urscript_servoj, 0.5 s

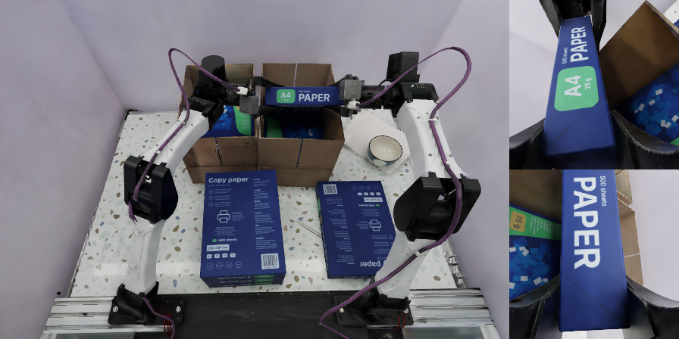R joints -4 113 115 -47 -66 -91, 500 -191 308, 34 90 -28, 70 -4 71, 49. L joints -22 133 125 3 73 56, 501 -62 309, -8 -100 -3, -62 7 -78, 52. Camera -80 -1 851, 54 1 -84, 0 -100 -2
servoj([-0.0718, 1.9712, 2.0079, -0.8160, -1.1591, -1.5808]) # right
rq_move(112) # right
servoj([-0.3785, 2.3170, 2.1882, 0.0451, 1.2709, 0.9771]) # left
rq_move(103) # left

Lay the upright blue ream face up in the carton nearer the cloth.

servoj([-0.0728, 2.1657, 2.3681, -1.0173, -1.3049, -1.6228]) # right
rq_move(238) # right
servoj([-0.3363, 2.5010, 2.6055, -0.1101, 1.2583, 0.8127]) # left
rq_move(235) # left
